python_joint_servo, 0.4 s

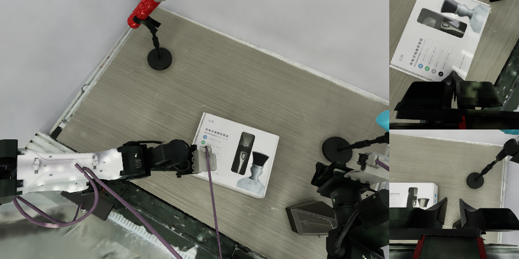R joints -4 66 47 -13 -11 -6, 353 -296 189, 84 15 -52, 17 -99 -1, 36. L joints -50 80 36 5 8 7, 213 18 83, 38 -69 -62, -87 -49 0, 0. Camera 144 -3 770, 23 13 -97, 47 -88 -1
right.servo_j([-0.065, 1.160, 0.826, -0.226, -0.195, -0.109])
right.gripper.move(0.036)
left.servo_j([-0.876, 1.389, 0.627, 0.089, 0.136, 0.121])
left.gripper.move(0.000)

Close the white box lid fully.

right.servo_j([-0.065, 1.160, 0.826, -0.224, -0.195, -0.109])
left.servo_j([-0.881, 1.394, 0.632, 0.071, 0.122, 0.117])
